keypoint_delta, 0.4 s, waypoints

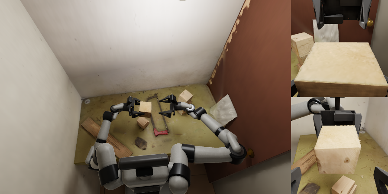R 73 956 549, -97 21 8, 8 1 100, 89. L -43 990 559, 100 7 -7, -7 -1 -100, 78. Camera 1304, -2 84 55, 100 3 0

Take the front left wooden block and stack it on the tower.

R499500500499500496501500505 L501495501499500513499498480
